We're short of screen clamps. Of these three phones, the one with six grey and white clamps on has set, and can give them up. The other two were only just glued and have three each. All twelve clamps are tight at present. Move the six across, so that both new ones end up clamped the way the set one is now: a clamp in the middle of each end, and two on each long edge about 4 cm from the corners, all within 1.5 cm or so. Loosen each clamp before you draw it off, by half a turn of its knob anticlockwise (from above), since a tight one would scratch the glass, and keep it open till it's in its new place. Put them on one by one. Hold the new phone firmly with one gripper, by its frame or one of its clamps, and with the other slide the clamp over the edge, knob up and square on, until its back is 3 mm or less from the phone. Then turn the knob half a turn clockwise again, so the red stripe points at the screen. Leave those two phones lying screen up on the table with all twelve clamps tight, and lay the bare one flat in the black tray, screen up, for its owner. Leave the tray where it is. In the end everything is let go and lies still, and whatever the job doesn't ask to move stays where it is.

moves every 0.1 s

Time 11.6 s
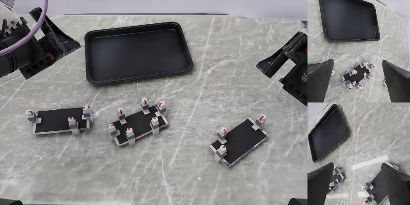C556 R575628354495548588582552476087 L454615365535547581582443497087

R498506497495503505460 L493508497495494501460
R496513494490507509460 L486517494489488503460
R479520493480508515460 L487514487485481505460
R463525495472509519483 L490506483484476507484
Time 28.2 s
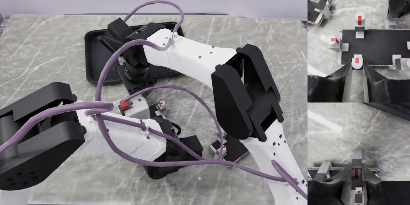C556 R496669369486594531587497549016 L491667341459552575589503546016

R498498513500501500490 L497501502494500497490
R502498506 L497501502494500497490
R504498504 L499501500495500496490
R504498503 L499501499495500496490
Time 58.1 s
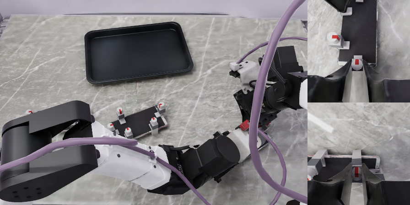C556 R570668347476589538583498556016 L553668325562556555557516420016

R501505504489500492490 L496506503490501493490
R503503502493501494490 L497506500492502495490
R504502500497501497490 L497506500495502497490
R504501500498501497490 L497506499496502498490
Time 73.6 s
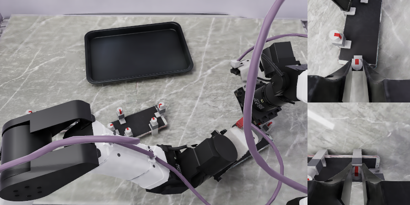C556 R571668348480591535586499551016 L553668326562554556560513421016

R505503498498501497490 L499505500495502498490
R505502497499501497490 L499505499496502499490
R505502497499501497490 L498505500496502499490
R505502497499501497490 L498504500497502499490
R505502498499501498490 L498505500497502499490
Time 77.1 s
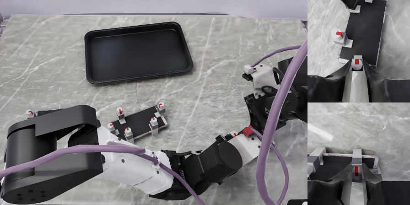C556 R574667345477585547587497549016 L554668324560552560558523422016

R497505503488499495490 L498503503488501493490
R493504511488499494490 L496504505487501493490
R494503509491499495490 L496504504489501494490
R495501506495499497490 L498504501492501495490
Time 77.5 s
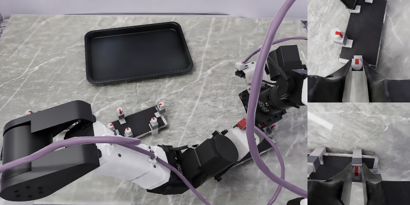C556 R573668346481591537587498550016 L554668326562554556559515421016

R496500505 L498504500494501497490
R496500505 L498504500495501498490
R496500505 L498504500495501498490
R496500505 L498504500495501497490
R497500505 L498504500495501497490
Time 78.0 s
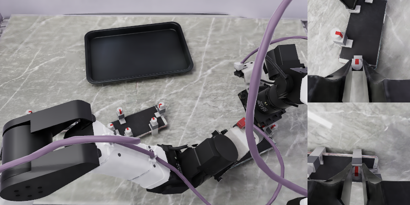C556 R573668346482592536587497550016 L553668326562554556559514421016

R496500504 L498504500495501498490
R496500504 L498504500495501498490
R497500505 L498504500495501498490
R497500504 L498504500495501498490
R497500505 L498504500495501498490
R496500504 L498504500495501498490
R498500503500500501521 L499502500497501499490
R499501501500500501521 L499501500499500500490
R499501500499500501520
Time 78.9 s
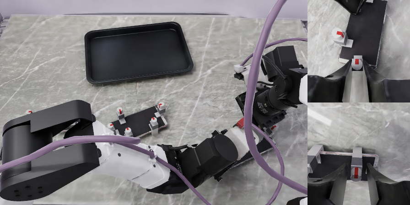C556 R574670344484593533587497550035 L553668326562554556559514420016

R496497504502499502500
R495494502501499503500
R495494497499498502500
R497485492498497502500
R499476488497495501500
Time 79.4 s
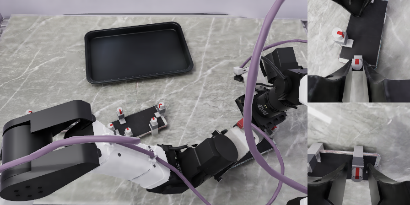C556 R575670344485594532587497550036 L553668326562554556559514420016

R501463490499487499500
R501451497503479497500
R497450511507464496500
R493455518508452496500
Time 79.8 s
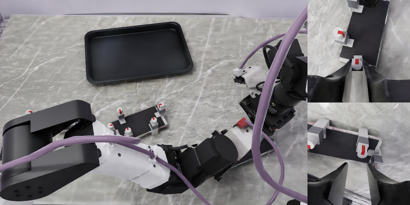C556 R577661339486597522576496565036 L553668326562554556559514420016

R488467520506445496500
R484478521503443497500
R482488520502452499500
R482492519502461502500
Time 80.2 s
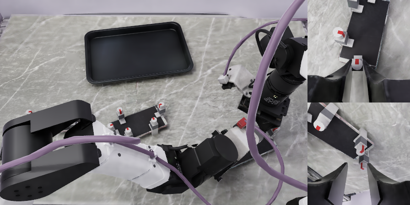C556 R577657342485598511538495592036 L553668326562554556559514420016

R484492516504474504500
R484490515505483506500
R485489516506490507500
R485488516507493507500
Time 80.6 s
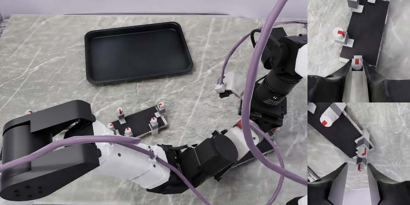C556 R577658343485599506523498597036 L553668326562554556559514420016

R484488517507495508500
R484488516507496508500
R484488516507497508500
R485490515506498507500
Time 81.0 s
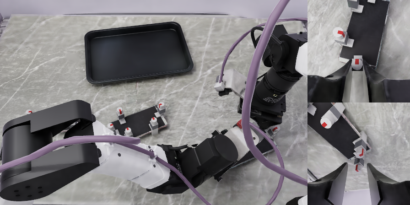C556 R575656344482598508521496598036 L553668326562554556559514420016

R489493511505498506500
R493496507503499504500
R497498504
R499499502
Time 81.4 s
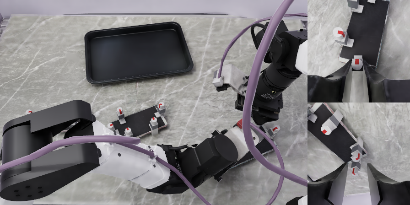C556 R573655346478597510520494598036 L553668326562554556559514420016

R501499502
hold
hold
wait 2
R502504503503501500500
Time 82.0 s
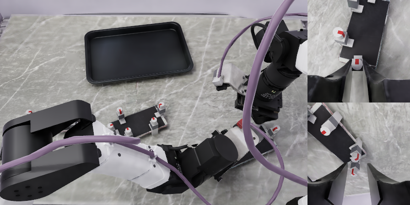C556 R572655347478597511520494598036 L553668326562554556559514420016

R503508505507500501500
R504514501506500500500
R506520493504500500500
R506518491
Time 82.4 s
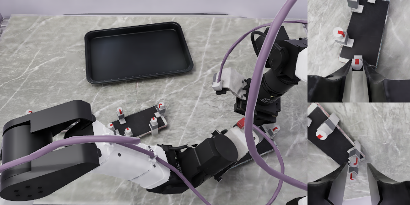C556 R573659347477596515519490598036 L553668326562554556559514420016

R505515492501501500500
R504509495
R504505497
R504503496
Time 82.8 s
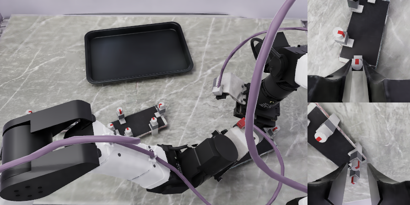C556 R573661346477596516519489598036 L553668326562554556559514420016

R504503495
R504503494
R504503494
R503503495
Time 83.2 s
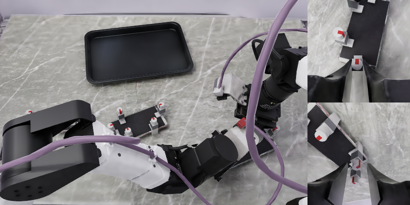C556 R573662345477596516520489597036 L553668326562554556559514420016

R502502497
hold
hold
hold
hold
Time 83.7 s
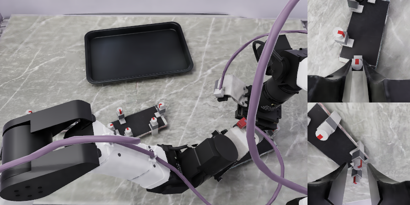C556 R574662345477596516520489597036 L553668326562554556559514420016

R500500500500500500472
R500501501501500500472
R500501502501500500480
R500500502501500500495
